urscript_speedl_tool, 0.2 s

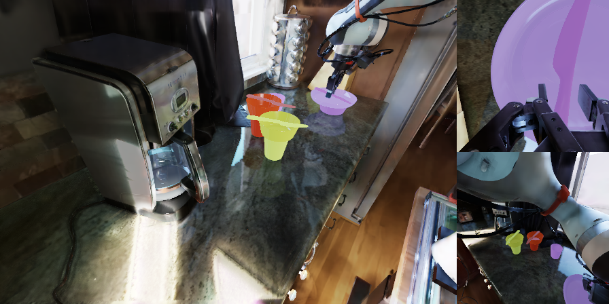R 451 380 926, -4 100 5, -65 2 -76, 40. Camera 450, 0 61 80, 100 -1 0

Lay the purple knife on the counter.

speedl(in_tool([0.001, 0.001, -0.003, 0.01, 0.01, 0.00]), a=5)
rq_move(254)
